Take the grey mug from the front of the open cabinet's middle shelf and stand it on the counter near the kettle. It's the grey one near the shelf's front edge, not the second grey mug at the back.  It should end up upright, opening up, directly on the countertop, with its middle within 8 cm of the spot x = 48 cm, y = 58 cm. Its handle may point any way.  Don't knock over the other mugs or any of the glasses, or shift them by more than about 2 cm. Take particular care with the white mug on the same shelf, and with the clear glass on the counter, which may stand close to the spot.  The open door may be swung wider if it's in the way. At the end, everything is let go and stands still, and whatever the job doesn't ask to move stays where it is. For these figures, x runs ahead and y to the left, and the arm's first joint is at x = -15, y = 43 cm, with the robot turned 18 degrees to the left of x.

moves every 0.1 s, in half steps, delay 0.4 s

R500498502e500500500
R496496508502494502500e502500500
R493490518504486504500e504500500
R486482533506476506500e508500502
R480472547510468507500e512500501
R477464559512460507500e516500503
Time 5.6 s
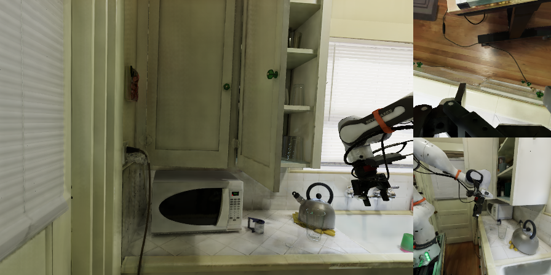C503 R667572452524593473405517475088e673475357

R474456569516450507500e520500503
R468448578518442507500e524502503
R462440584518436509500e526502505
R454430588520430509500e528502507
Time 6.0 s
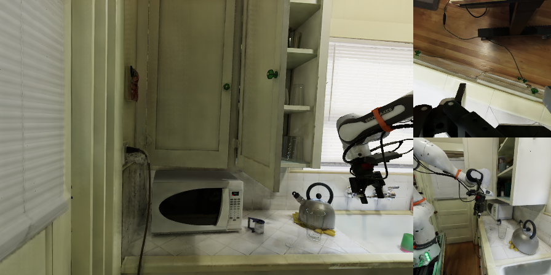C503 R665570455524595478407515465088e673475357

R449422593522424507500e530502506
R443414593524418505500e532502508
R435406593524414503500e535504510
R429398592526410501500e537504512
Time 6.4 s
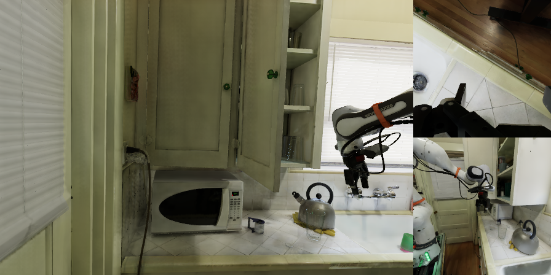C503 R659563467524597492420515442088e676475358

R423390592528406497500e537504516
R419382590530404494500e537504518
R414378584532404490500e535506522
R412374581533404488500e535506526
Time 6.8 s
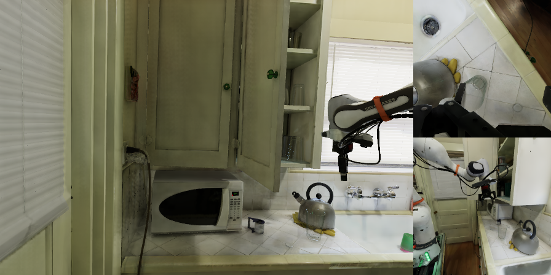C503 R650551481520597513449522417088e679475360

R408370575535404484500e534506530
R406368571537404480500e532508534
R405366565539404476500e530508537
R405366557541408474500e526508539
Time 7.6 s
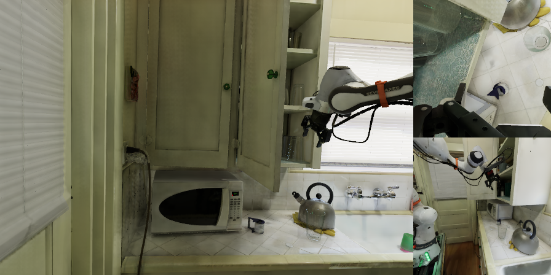C503 R621515505498584554541550424088e687477369

R413378526548426467500e512510547
R417384522548432465500e508510548
R421390518548436465500e506510548
R423396512546440468500e504512546
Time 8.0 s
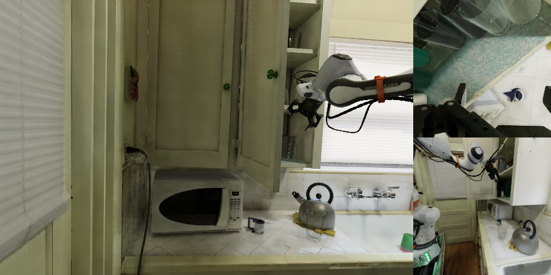C503 R607496511484571568575554462088e688477374

R426402510546446468500e500512544
R432408505545450470500e500510542
R438416503543456472500e498510540
R442424501541460474500e498510538
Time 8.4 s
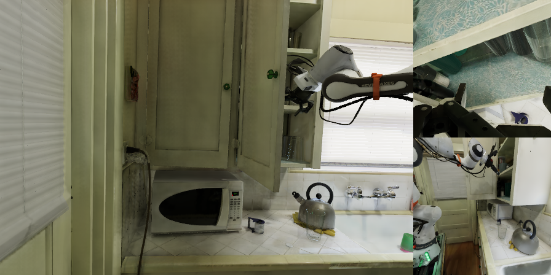C503 R594479514470558576590543503088e688478381

R448432499539464476500e498510536
R454440498535468480500e498510532
R462448498529474482500e499510528
R470456498525478487500e499508526
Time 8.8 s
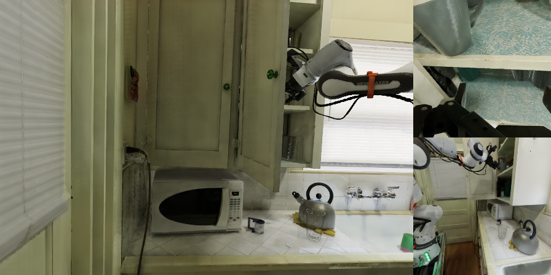C503 R583467515460547579592524532088e687479386

R476464497520482491500e501508522
R482474499514486493500e503508518
R490482501508490498500e505506516
R494486500506494500500
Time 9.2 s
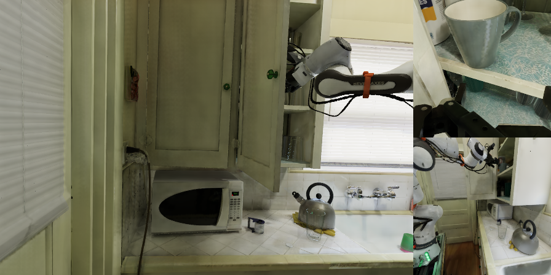C503 R577459515454538580588507547088e686480389

R496488500504494502500
R496490500504496502500
R496490500504496502500
R496492500
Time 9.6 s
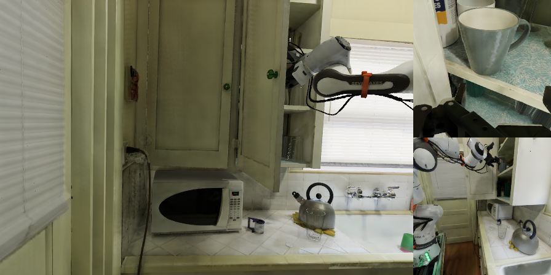C503 R575456514452536580586500552088e685480390

R496496500
hold
hold
hold
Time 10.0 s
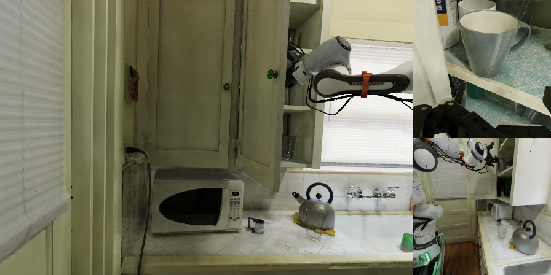C503 R574456515451535580585500553088e685481391

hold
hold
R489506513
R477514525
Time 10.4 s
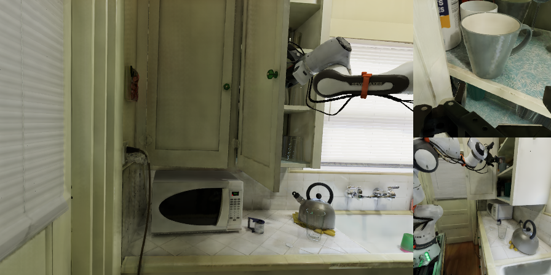C503 R574455515450534579584500553088e685481392

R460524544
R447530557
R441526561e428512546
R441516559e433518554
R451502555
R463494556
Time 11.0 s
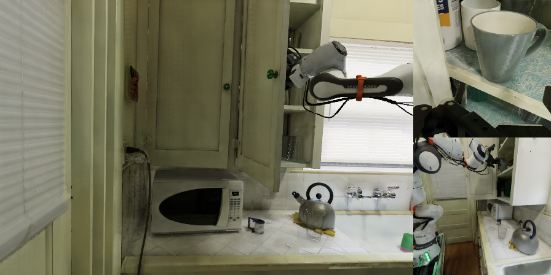C503 R571459519449534579584500555088e683482395

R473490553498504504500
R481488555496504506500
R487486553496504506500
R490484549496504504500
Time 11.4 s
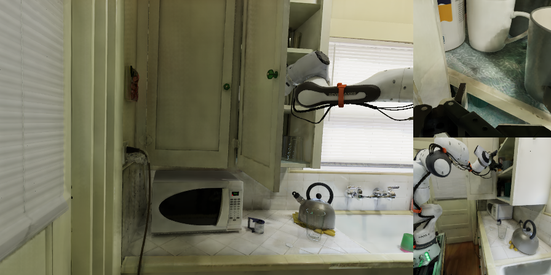C503 R561465527449535579583498555088e673484402

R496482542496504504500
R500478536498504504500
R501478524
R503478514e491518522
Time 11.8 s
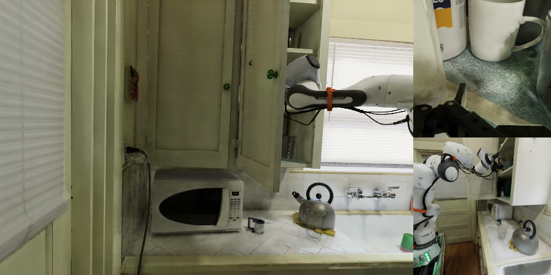C503 R555466534449534579583498555088e668489409

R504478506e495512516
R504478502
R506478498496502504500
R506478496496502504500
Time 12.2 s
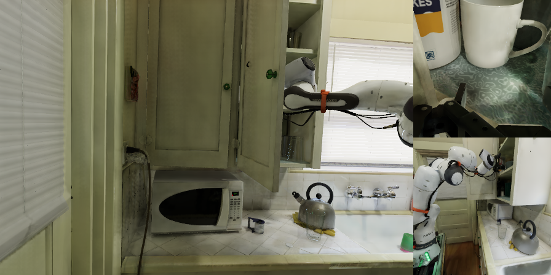C503 R554466539449534579584499555088e665492414

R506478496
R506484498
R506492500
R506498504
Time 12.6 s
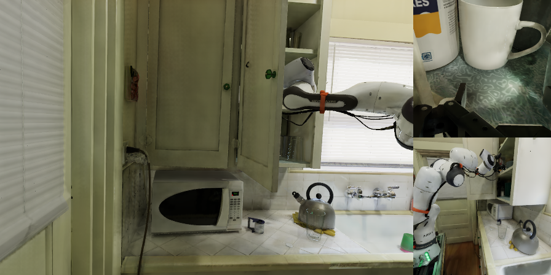C503 R554466539449534579584498554088e664493415

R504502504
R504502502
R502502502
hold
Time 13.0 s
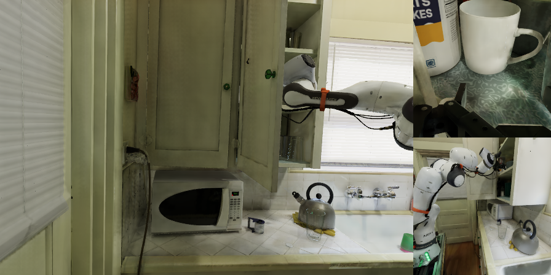C503 R554463539449534579584500554088e664493416

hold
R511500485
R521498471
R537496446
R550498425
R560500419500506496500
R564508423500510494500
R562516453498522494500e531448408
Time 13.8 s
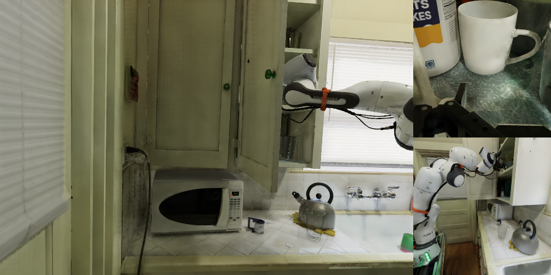C503 R555462538448534579584501554088e666493415

R559522481498534494500e500458418
R554524505498538496500
R551520517498538494500
R545516520498534494500
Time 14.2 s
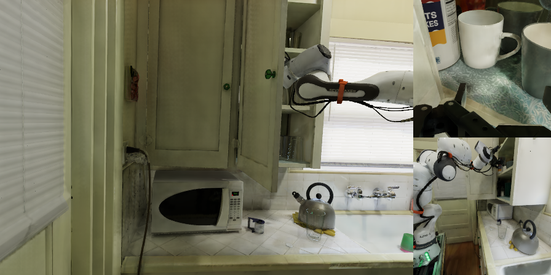C503 R565455528450532580585501553088e675486406

R543510522500532494500
R537504520500526496500
R529502517502520496500
R517506511500514496500
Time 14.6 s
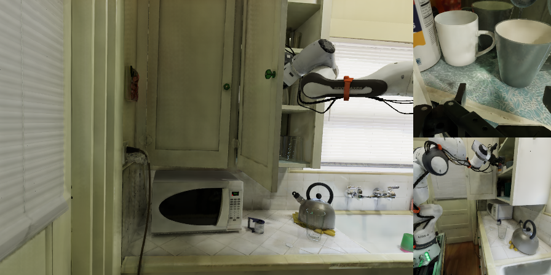C503 R572454527462533586592502540088e675482398

R510510507500510496500
R504512504500508496500
R504512504500506496500
R502512504500506496500
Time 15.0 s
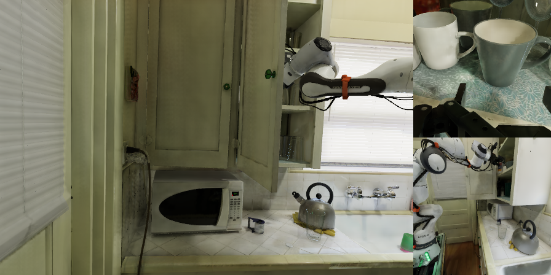C503 R577454529471534590595502530088e672481395

R502512504
R502510502
R502506500
R500506500
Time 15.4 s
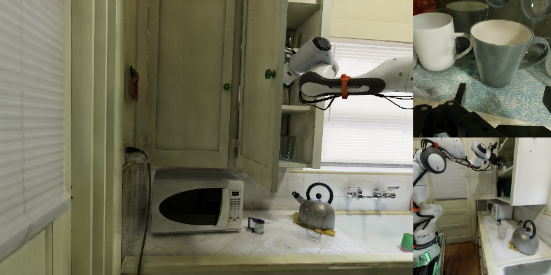C503 R578454530473534590596501528088e671481395

R500506500
R500506500
R498506500
R498506500
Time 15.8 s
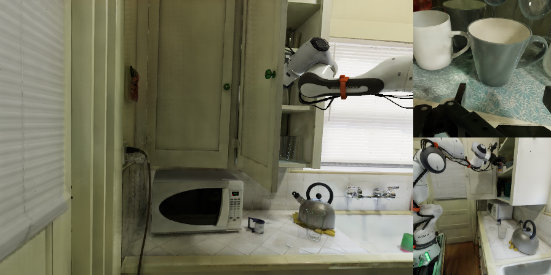C503 R578454530476534591597500526088e670481394

R498506500
R498506500
R498504500
hold
hold
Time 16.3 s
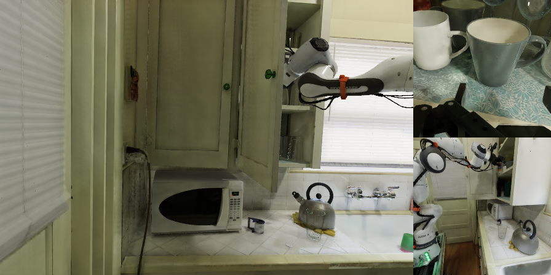C503 R578454530476534591597499525088e669480394

hold
hold
R493508516500502502500
R488518535500506500500
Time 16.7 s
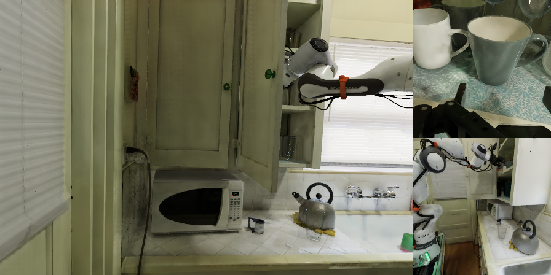C503 R578455530476534591597499526088e669480394

R477528557502512500500
R470530572502516500500
R468528578502512502500
R468524582500508504500
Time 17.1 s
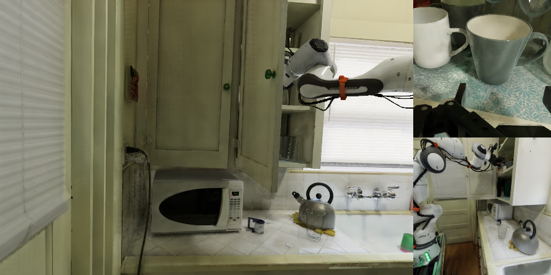C503 R578456531477535591597500525088e669481395

R478514583
R484504583
R488496575
R489492565
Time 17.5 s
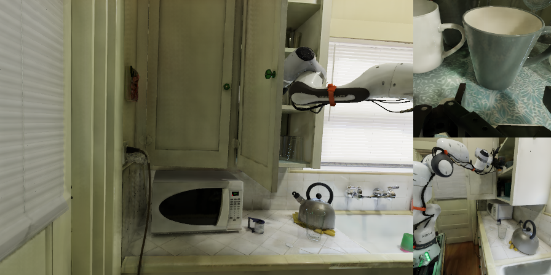C503 R575462539484535592598499518088e664485403

R493490554
R494488548
R498486536
R501488526
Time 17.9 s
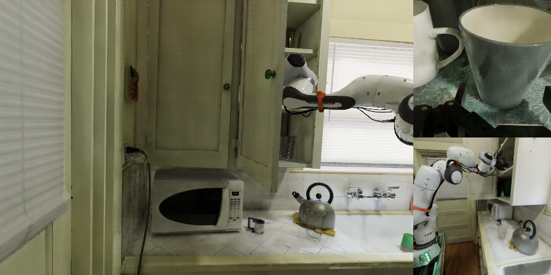C503 R572465549485535592599501516088e659492413

R503490518
R505490514502502494500
R507490510504502494500
R505490510504502494500e491514512
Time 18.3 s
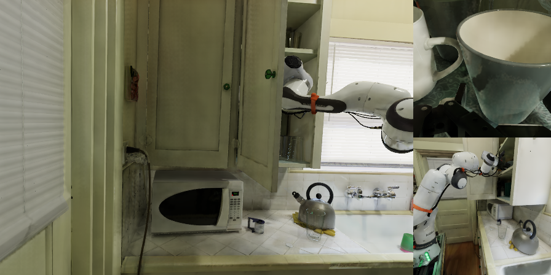C503 R571465554484535592599502517088e654497418

R504492508
R502496506
hold
hold
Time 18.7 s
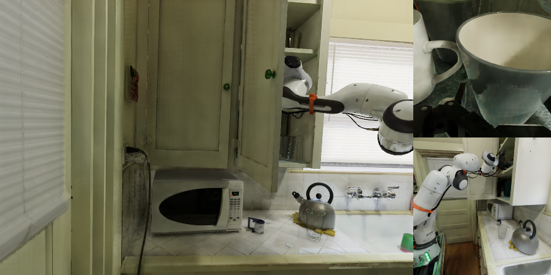C503 R571464555485535592599501516088e653498419

R498498496
R498498496
R498498496
hold
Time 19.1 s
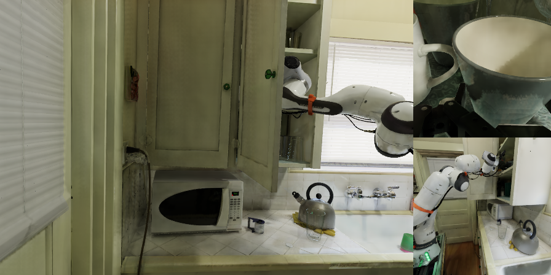C503 R572464557486534593599500516088e652500420

hold
hold
hold
R502500498500500500460
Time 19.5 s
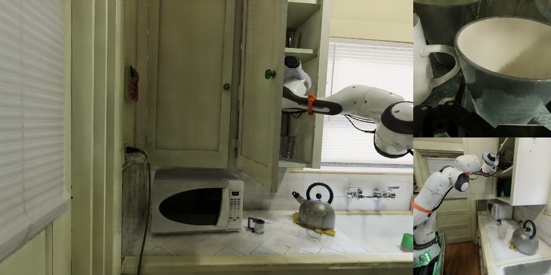C503 R571464556485534593599500516088e651500420

R502500498500500500460
R502500498500500500460
R502502500500500500460
R502502500500500500460
R502502500500500500460
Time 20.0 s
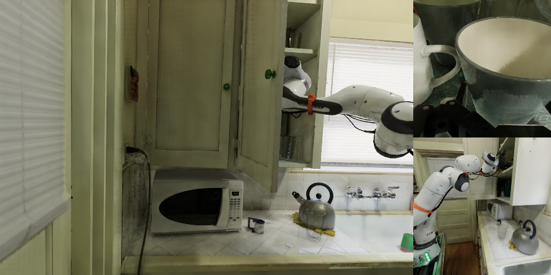C503 R571464556485534593599500516083e651500420

hold
hold
hold
hold
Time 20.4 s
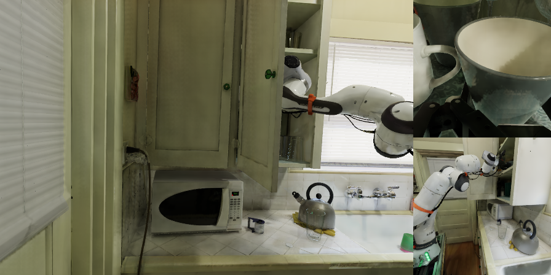C503 R571463556485534593599500516079e652500420

R503488488
R503476478
R508472452
R510468427
R518468391
R525472367
R526482352504504500490
R531492358504506498490e562408345
